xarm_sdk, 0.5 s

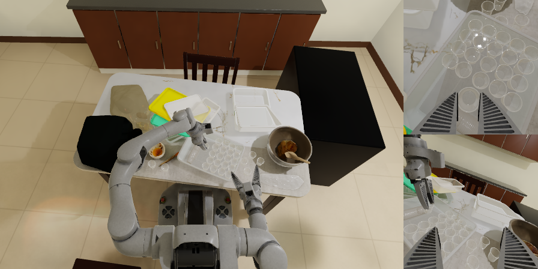R 371 -247 212, 94 4 -33, 15 -94 32, 119. L 574 -55 99, 4 -34 -94, -100 -10 0, 40. Camera -97 4 1322, 52 -3 -85, -1 -100 3
right.set_servo_cartesian([371.1, -246.9, 211.9, 136.4, -62.5, 49.2])
right.set_gripper_position(846)
left.set_servo_cartesian([573.6, -54.7, 99.3, -179.8, -20.0, -84.4])
left.set_gripper_position(283)

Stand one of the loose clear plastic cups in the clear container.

right.set_gripper_position(844)
left.set_servo_cartesian([572.2, -53.4, 66.9, -179.7, -20.0, -84.4])
left.set_gripper_position(279)
